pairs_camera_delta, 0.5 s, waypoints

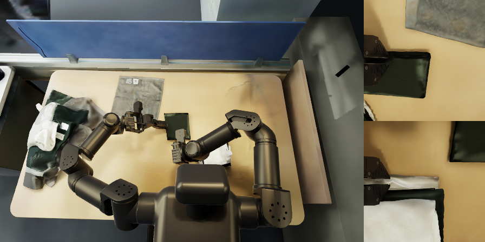R 92 211 1169, 40 29 87, 91 -23 -34, 9. L -98 30 1235, 64 19 75, 76 -33 -56, 9. Camera 1200, 0 -36 -93

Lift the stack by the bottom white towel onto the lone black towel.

R: position x=+1 y=-1 z=-4 rotation rx=+0.0 ry=+0.0 rz=+0.0 grip=-9 | L: position x=-3 y=+12 z=-6 rotation rx=+0.4 ry=+1.1 rz=-0.4 grip=-9
